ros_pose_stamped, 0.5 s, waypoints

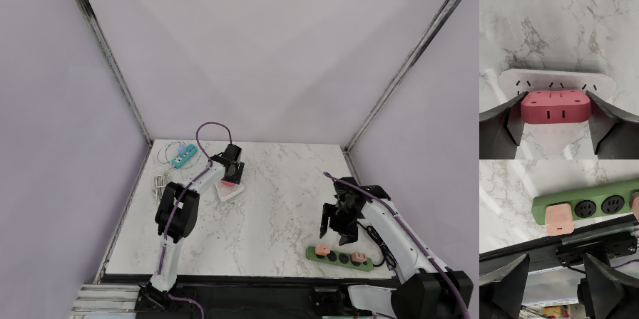R 191 -274 145, -2 0 -100, -34 -94 0, 64. L 475 110 65, 48 -8 -87, -23 -97 -3, 65. Camera -41 72 876, 62 -1 -79, 2 -100 3
right_pose: {position: {x: 0.1914, y: -0.2744, z: 0.1447}, orientation: {x: 0.985, y: -0.175, z: -0.009, w: 0.000}}
right_gripper: {position: 0.0641}
left_pose: {position: {x: 0.4748, y: 0.1105, z: 0.0654}, orientation: {x: 0.960, y: -0.117, z: 0.252, w: 0.013}}
left_gripper: {position: 0.0650}

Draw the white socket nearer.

right_gripper: {position: 0.0636}
left_pose: {position: {x: 0.4140, y: 0.0191, z: 0.0702}, orientation: {x: 0.911, y: -0.330, z: 0.234, w: 0.084}}
left_gripper: {position: 0.0244}
